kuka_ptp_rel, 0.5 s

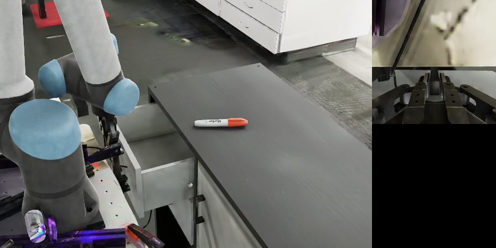R joints -153 -81 157 -166 -89 208, 167 240 308, -2 1 -100, 2 100 1, 16. Camera -57 -726 1023, 35 76 -56, 91 -42 0

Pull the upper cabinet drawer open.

PTP_REL {A1 0.43, A2 -0.36, A3 0.17, A4 0.59, A5 0.08, A6 0.40}
GRIP(14.2)
